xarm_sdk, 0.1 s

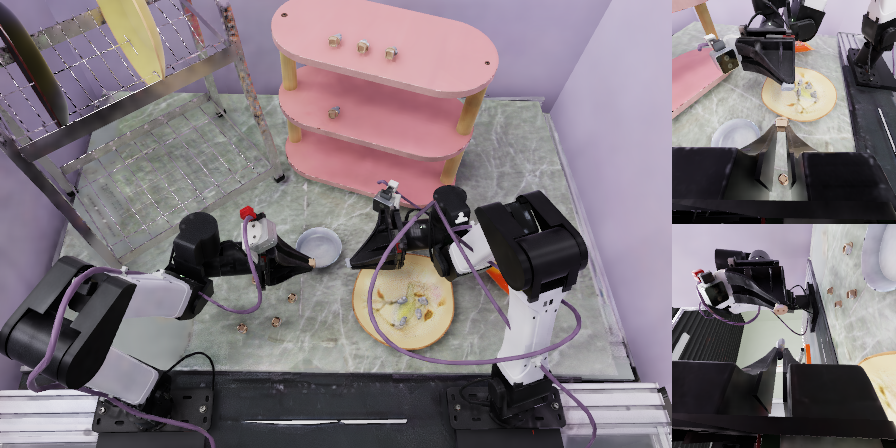R 238 -47 130, -12 99 -4, -4 -4 -100, 8. L 229 46 134, 13 -99 -9, -99 -14 5, 13. Camera -174 7 947, 51 -2 -86, -1 -100 1
right.set_servo_cartesian([237.8, -47.0, 129.9, -92.2, 2.8, 6.6])
right.set_gripper_position(81)
left.set_servo_cartesian([229.1, 45.8, 134.4, 151.2, -84.3, -53.5])
left.set_gripper_position(122)

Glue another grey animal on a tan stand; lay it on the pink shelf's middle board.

right.set_servo_cartesian([236.6, -24.4, 145.6, -89.9, 0.0, 6.3])
right.set_gripper_position(9)
left.set_servo_cartesian([228.7, 33.4, 152.8, 87.1, -89.5, 9.5])
left.set_gripper_position(69)
